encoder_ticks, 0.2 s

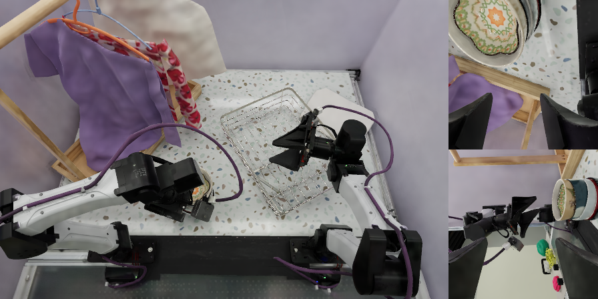R joints -3 61 30 21 -77 80, 218 -138 264, 27 96 -5, -3 -4 -100, 86. L joints -70 68 71 -81 -12 41, 117 151 211, 26 -12 -96, -90 32 -29, 60. Camera -164 0 952, 48 0 -87, 0 -100 0
2016,2741,2384,2286,1175,2964,86,1248,2818,2856,1123,1909,2510,60

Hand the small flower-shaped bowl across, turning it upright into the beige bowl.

done
